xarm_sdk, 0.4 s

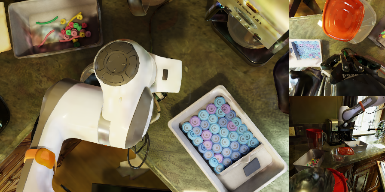R 550 -89 144, 4 0 -100, 74 67 2, 13. Camera 468 -213 999, 5 16 -99, 6 -99 -16
arm.set_servo_cartesian([550.2, -88.8, 143.9, 178.7, 1.5, 132.1])
arm.set_gripper_position(125)

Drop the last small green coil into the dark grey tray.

arm.set_servo_cartesian([589.5, -20.9, 141.5, 180.3, 0.0, 131.7])
arm.set_gripper_position(0)
